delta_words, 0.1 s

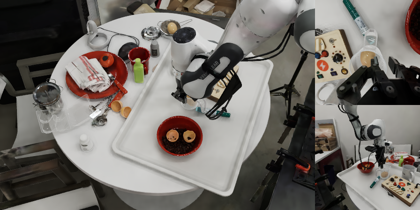R 104 1061 770, 10 99 5, -73 10 -68, 26. Camera 1148, 0 82 57, 100 1 0

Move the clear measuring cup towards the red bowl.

R left 12 down 8 away 7 tipaway 1 tipleft 1 close 3
